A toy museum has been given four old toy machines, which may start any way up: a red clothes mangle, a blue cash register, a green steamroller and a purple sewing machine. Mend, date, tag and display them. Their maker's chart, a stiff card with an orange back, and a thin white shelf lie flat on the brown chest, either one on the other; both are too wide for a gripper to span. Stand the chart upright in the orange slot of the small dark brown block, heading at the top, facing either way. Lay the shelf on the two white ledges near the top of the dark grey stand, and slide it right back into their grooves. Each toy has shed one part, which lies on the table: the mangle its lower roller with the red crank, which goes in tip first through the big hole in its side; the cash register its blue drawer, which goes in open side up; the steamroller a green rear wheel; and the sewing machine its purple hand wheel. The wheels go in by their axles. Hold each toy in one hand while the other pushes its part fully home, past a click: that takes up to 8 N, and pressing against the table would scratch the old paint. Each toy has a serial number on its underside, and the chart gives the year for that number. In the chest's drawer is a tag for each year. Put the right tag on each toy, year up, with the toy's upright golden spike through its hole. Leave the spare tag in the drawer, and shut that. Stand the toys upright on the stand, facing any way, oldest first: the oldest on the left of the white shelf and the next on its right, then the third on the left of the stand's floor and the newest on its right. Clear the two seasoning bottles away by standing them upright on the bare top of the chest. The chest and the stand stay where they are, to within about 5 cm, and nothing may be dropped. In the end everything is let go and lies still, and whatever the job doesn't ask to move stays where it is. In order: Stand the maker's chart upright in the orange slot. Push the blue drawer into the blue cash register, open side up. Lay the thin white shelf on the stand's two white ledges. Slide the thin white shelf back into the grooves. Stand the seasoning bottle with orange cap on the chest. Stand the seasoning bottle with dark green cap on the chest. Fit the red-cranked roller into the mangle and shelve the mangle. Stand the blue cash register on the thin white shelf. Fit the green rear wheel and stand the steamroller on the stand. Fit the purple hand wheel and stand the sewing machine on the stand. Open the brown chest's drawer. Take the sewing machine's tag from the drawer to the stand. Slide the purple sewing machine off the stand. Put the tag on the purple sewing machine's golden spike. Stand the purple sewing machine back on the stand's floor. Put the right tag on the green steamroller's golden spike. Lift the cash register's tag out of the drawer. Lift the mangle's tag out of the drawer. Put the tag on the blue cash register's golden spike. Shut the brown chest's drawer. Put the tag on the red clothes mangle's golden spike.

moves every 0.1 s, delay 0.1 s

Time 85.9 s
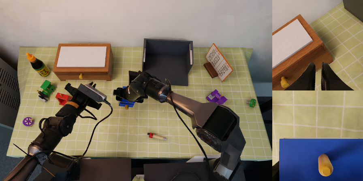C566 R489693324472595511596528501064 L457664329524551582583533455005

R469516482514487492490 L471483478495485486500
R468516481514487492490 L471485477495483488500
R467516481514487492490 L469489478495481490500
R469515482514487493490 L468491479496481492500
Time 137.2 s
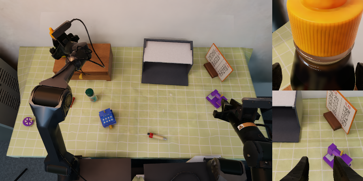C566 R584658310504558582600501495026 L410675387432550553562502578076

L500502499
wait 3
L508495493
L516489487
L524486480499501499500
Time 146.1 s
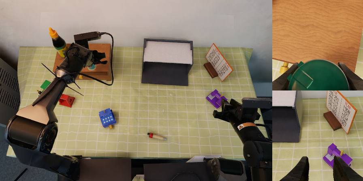C566 R584658310504558582600501495026 L452668362489587547598502521037

L510496543502504498490
L509497540502504498490
L506497529502503499490
L504498524502503499490
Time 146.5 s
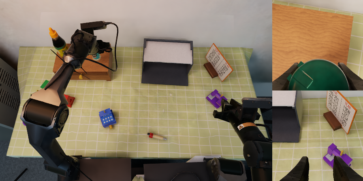C566 R584658310504558582600501495026 L456668375491588547599501516037

L504499522502503498490
L504499522502502498490
L503499520502502498490
L501497514
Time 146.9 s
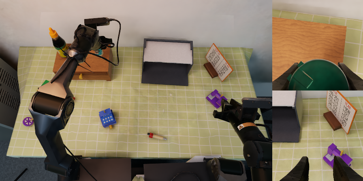C566 R584658310504558582600501495026 L458670381493588547599501512037

L499498510503500498490
L499500507503500498490
L499501507503500498490
L499503507503500498490
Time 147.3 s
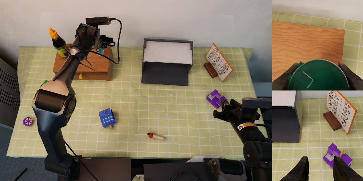C566 R584658310504558582600501495026 L458672383494588547599501511037

L499505507503500498490
L498505506503499498490
L498502506503499498490
L498499506503499498490
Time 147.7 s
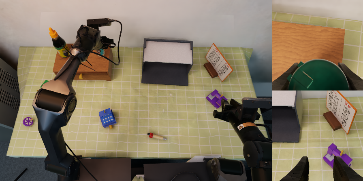C566 R584658310504558582600501495026 L459674384494588547599501510037

L498497506503499498490
L498496505503499498490
L498496505503499498490
L498495505503499498490
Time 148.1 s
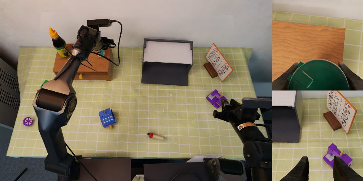C566 R584658310504558582600501495026 L459675384494588547599501510037

L498496504503499499490
L500497503
L500498501
L500498500
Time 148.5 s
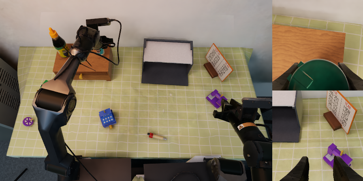C566 R584658310504558582600501495026 L458674385495587549599500511037

hold
L500498500
L500497500
L500498500
L500498500
L500498500
L500498500
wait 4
L501504500498500500490
L501508499
L501511499497500500490
L501514499496500500490
L501515499495500500490
